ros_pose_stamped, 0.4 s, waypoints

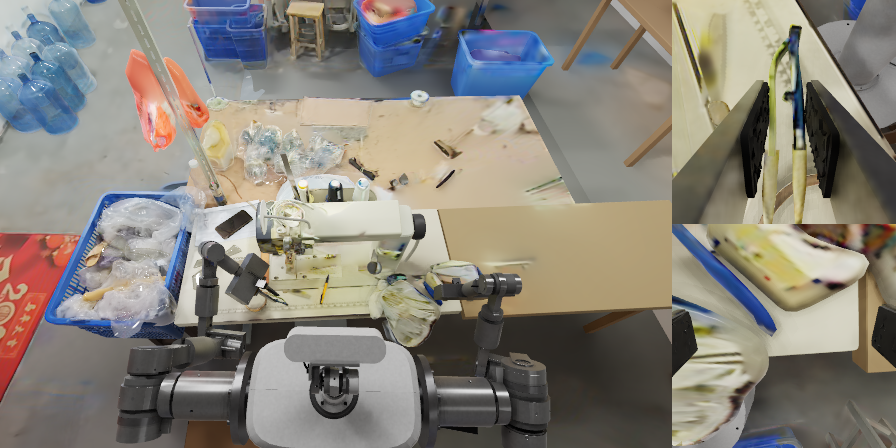R 392 -422 80, 25 2 -97, 2 -100 -2, 94. L 385 234 55, -23 -63 -74, -94 34 0, 18. Camera -85 3 1316, 54 0 -84, 2 -100 1
right_pose: {position: {x: 0.3924, y: -0.4220, z: 0.0797}, orientation: {x: -0.992, y: -0.009, z: -0.125, w: 0.009}}
right_gripper: {position: 0.0937}
left_pose: {position: {x: 0.3852, y: 0.2336, z: 0.0548}, orientation: {x: 0.535, y: -0.765, z: 0.204, w: 0.294}}
left_gripper: {position: 0.0181}

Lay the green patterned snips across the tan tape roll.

right_pose: {position: {x: 0.3921, y: -0.4222, z: 0.0797}, orientation: {x: -0.992, y: -0.009, z: -0.124, w: 0.009}}
left_pose: {position: {x: 0.3848, y: 0.2536, z: 0.0548}, orientation: {x: 0.564, y: -0.742, z: 0.217, w: 0.290}}
left_gripper: {position: 0.0000}
